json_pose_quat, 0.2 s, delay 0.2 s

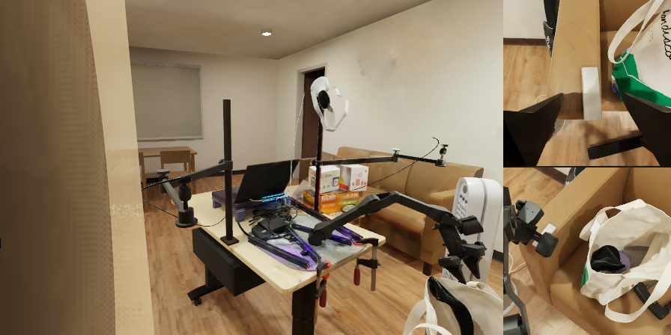R 429 378 38, 56 -2 -83, 0 -100 3, 86. Camera 887 -703 635, -90 39 -20, 40 92 0
{"arm": {"position": [0.429, 0.378, 0.038], "rotation": [0.011, 0.956, 0.006, 0.294], "gripper": 0.086}}

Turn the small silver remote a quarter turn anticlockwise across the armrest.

{"arm": {"position": [0.433, 0.379, 0.030], "rotation": [0.014, 0.956, 0.006, 0.293], "gripper": 0.052}}
